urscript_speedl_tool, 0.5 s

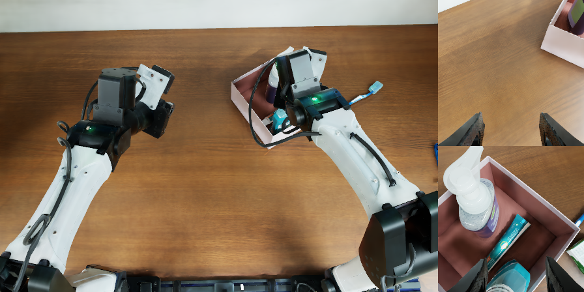R 180 733 434, 19 75 64, 97 -2 -25, 41. L -129 705 385, 33 70 64, 89 -1 -46, 40. Camera 920, -1 93 37, 100 1 0

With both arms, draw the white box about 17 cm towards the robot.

speedl(in_tool([0.039, 0.026, 0.026, 0.23, -0.07, -0.26]), a=5) # right
rq_move(152) # right
speedl(in_tool([0.068, 0.027, 0.098, -0.22, -0.03, 0.21]), a=5) # left
rq_move(152) # left
